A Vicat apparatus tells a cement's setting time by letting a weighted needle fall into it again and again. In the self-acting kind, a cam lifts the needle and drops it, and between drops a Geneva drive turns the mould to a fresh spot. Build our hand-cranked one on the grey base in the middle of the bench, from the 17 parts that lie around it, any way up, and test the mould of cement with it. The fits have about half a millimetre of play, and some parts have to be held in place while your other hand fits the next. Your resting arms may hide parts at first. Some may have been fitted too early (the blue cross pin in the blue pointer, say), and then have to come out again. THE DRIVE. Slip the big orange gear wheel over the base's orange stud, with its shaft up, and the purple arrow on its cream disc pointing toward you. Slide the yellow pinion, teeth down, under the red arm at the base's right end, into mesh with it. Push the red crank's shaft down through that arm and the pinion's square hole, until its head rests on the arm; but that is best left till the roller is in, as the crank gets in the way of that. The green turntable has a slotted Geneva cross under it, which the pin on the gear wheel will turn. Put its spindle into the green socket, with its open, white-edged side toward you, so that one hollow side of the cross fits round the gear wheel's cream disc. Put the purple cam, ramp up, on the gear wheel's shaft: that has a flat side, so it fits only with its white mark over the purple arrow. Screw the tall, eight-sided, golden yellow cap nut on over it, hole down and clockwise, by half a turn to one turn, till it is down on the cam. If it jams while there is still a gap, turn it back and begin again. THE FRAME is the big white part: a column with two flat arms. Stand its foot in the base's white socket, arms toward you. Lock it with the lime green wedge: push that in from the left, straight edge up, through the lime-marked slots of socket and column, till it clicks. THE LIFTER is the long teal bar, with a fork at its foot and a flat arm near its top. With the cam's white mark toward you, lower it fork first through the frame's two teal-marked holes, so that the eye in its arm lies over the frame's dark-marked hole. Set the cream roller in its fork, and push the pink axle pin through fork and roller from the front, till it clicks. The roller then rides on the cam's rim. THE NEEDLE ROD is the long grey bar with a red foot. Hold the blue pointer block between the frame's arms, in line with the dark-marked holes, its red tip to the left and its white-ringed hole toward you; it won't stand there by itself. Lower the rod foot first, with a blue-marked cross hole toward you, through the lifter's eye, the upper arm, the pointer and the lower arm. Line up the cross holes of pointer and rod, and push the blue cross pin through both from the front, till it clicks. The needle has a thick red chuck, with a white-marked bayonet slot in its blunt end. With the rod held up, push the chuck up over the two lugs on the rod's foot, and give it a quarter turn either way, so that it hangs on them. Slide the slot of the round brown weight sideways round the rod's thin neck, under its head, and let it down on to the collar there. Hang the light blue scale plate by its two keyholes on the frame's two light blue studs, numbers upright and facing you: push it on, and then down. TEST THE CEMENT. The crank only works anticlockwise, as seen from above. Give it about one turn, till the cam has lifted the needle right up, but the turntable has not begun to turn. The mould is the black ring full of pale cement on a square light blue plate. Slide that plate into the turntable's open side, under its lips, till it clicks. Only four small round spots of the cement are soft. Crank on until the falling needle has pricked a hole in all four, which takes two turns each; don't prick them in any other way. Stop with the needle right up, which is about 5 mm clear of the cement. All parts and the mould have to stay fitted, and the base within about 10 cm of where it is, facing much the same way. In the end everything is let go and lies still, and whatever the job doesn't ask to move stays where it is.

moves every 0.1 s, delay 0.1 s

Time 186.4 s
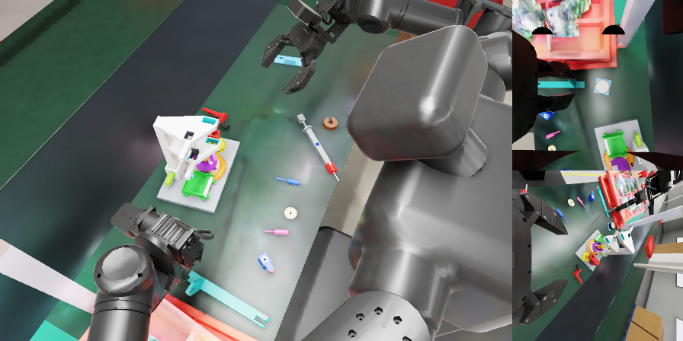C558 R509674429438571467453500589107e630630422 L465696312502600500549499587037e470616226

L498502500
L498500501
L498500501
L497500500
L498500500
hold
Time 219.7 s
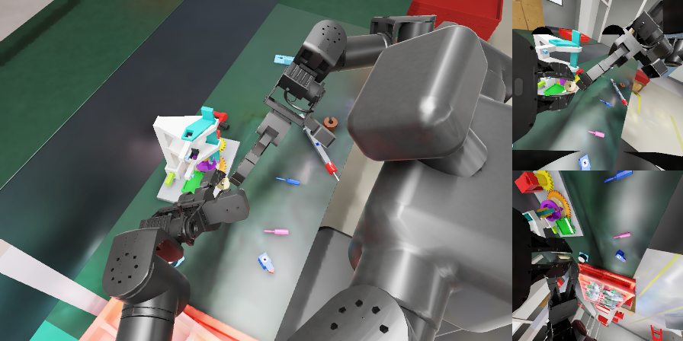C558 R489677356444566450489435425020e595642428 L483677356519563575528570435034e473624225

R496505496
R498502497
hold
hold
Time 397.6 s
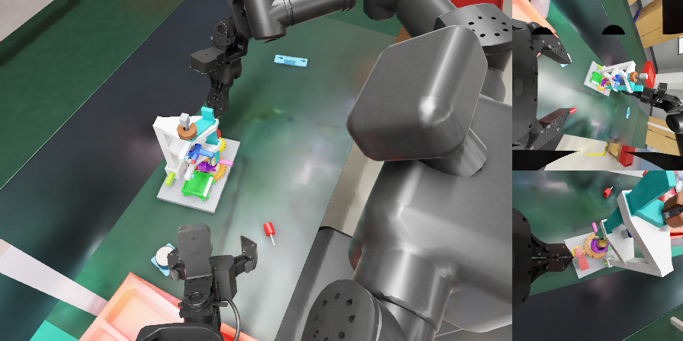C558 R471694418480594472418500558000e567610437 L480674321492572569599499513108e498596197

R482498491
R485498486
R488498483
R490498478
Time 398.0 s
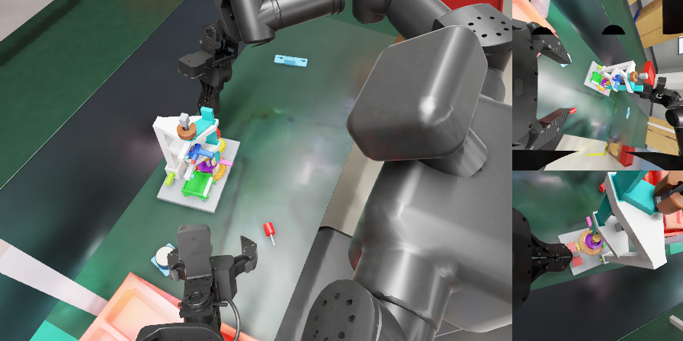C558 R465694415480594473419500558000e562610435 L480674321492572569599499513108e498596197

R491498477
R493499479
R495499482
R497499482
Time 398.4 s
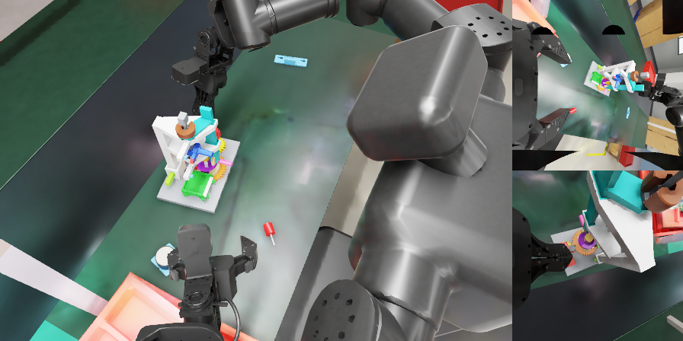C558 R463694410480594473419499558000e559611434 L480674321492572569599499513108e498596197

R498500485
R499501487
R500501487
R500501486
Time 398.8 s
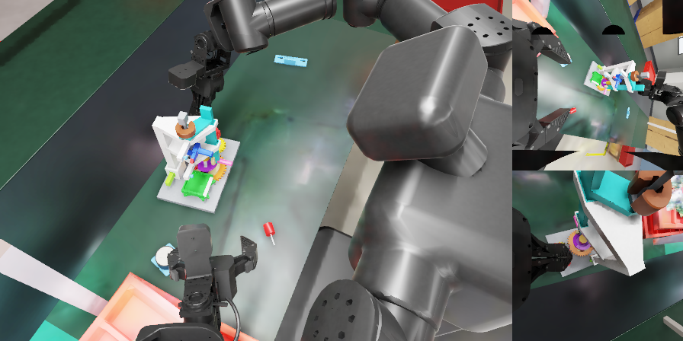C558 R461693406479594473419498558000e557611433 L480674321492572569599499513108e498596197

R500502487
R501502489
R502502493
R503502494
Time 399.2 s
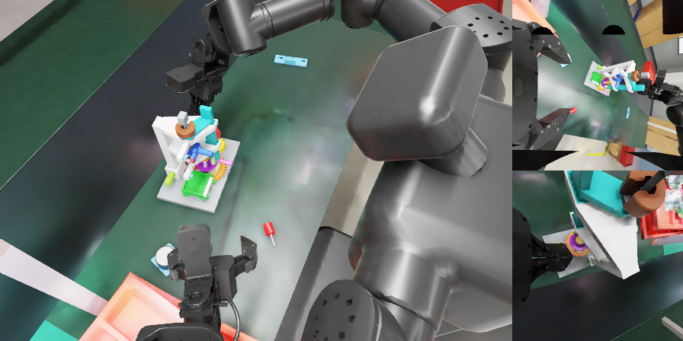C558 R461693404479594473418498558000e556611433 L480674321492572569599499513108e498596197

R503502494
R503502495
R502501496
R501501497
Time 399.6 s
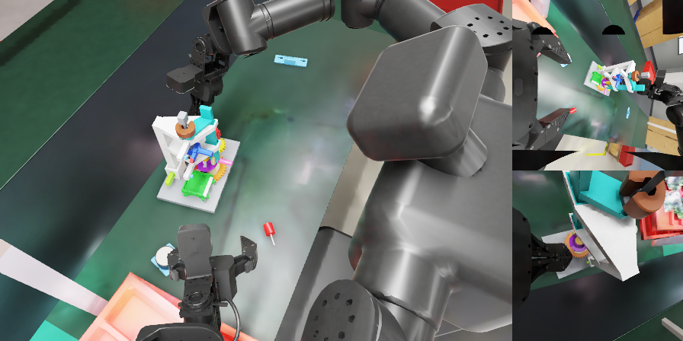C558 R461693404479594472418499558000e556611433 L480674321492572569599499513108e498596197

R501501498
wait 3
R505501495
R510501491
R516501491
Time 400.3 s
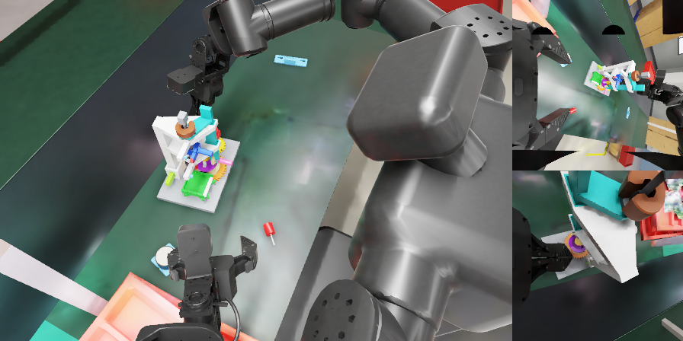C558 R463694400480594471418500557000e557611433 L480674321492572569599499513108e498596197

R515500501
R515497509
R518498512502502500500
R522499512502502500500
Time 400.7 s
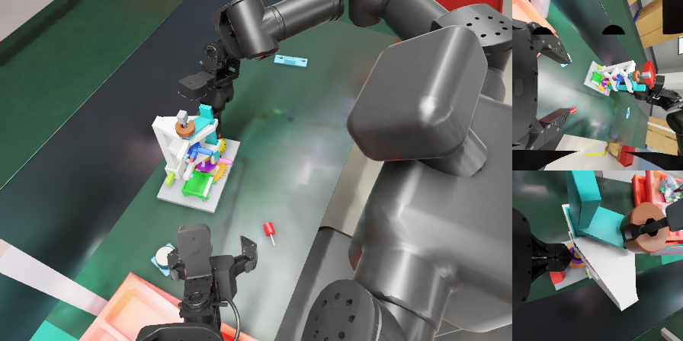C558 R471694398482594470417502556000e563611435 L480674321492572569599499513108e498596197

R523498511502502501500
R519498515502502501500
R511498520502502501500
R504498523502502501500
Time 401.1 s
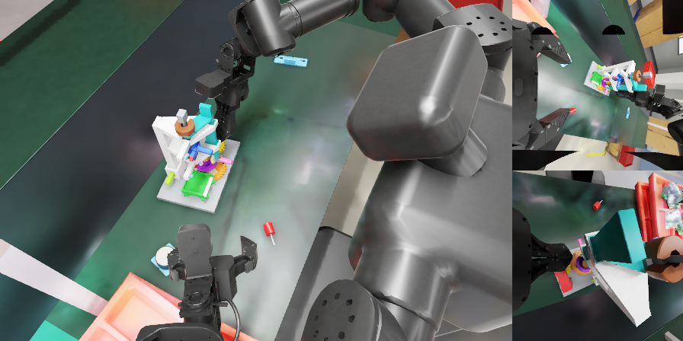C558 R479693399482593469417502556000e570610438 L480674321492572569599499513108e498596197

R501498525502502501500
R497498529503502501500
R494499532503503502500
R493498533503503502500
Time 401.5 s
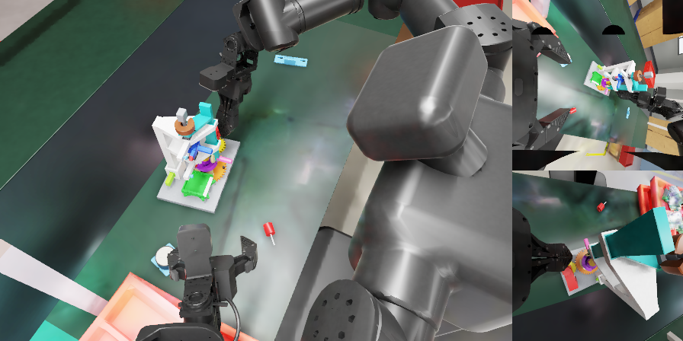C558 R480693405482593469417503555000e572610439 L480674321492572569599499513108e498596197

R494498533503503501500
R494498530503502501500
R493497524503502502500
R494497520503502503500
